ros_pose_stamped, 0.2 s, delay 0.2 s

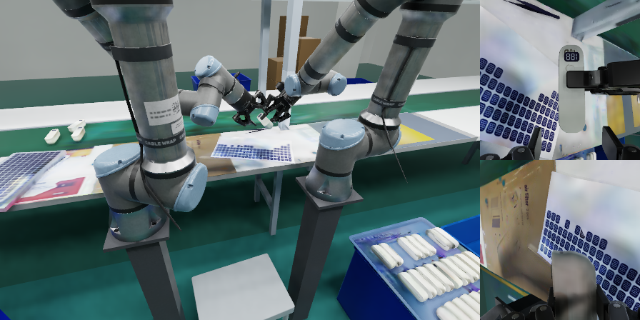R 341 -195 139, 0 72 -70, -1 -70 -72, 39. L 277 -144 180, 31 -67 -68, 1 -71 70, 60. Camera -525 142 511, 82 -21 -53, -25 -97 0
right_pose: {position: {x: 0.3414, y: -0.1948, z: 0.1394}, orientation: {x: -0.921, y: 0.003, z: 0.001, w: 0.390}}
right_gripper: {position: 0.0395}
left_pose: {position: {x: 0.2774, y: -0.1439, z: 0.1805}, orientation: {x: 0.914, y: 0.063, z: 0.144, w: 0.375}}
left_gripper: {position: 0.0603}

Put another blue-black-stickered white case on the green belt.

right_pose: {position: {x: 0.3415, y: -0.1954, z: 0.1396}, orientation: {x: -0.921, y: 0.003, z: 0.001, w: 0.389}}
right_gripper: {position: 0.0009}
left_pose: {position: {x: 0.2975, y: -0.1859, z: 0.1428}, orientation: {x: 0.913, y: 0.062, z: 0.145, w: 0.375}}
left_gripper: {position: 0.0597}
